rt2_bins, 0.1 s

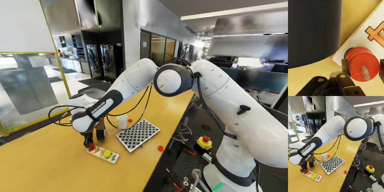R 640 348 49, -2 -1 -100, -89 46 1, 36. Camera 108 450 609, 60 -67 -43, -74 -68 3

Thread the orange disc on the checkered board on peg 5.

0 128 128 128 128 128 128 255
